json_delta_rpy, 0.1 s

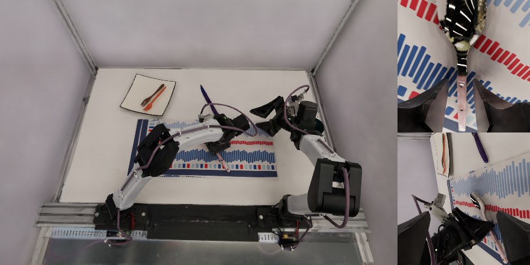R 353 -212 150, 69 62 -39, -13 -42 -90, 85. L 267 -54 20, 28 19 -94, 51 -86 -2, 30. Camera -168 5 942, 49 1 -87, 2 -100 0

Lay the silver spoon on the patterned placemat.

{"right": {"position": {"x": 0.7, "y": -0.5, "z": -1.1}, "rotation": {"roll": -0.1, "pitch": 0.3, "yaw": -0.2}}, "left": {"position": {"x": -0.7, "y": -0.3, "z": 0.2}, "grip": 0.35}}
